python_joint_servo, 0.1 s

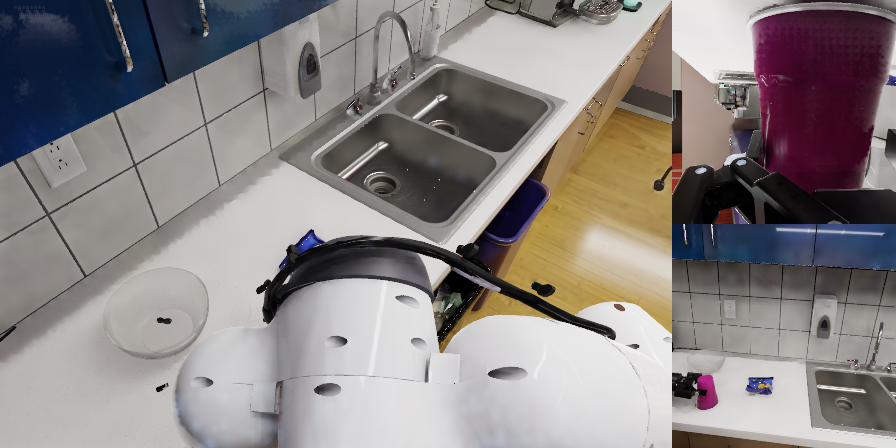R joints 51 51 -22 -120 -62 115 155, 495 -11 74, 26 -93 -24, 96 28 -6, 86. Camera 130 334 881, 44 -54 -72, -78 -63 0
arm.servo_j([0.882, 0.890, -0.392, -2.086, -1.075, 2.003, 2.713])
arm.gripper.move(0.086)

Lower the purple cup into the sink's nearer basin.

arm.servo_j([0.903, 0.736, -0.425, -2.221, -1.114, 2.135, 2.724])
arm.gripper.move(0.087)
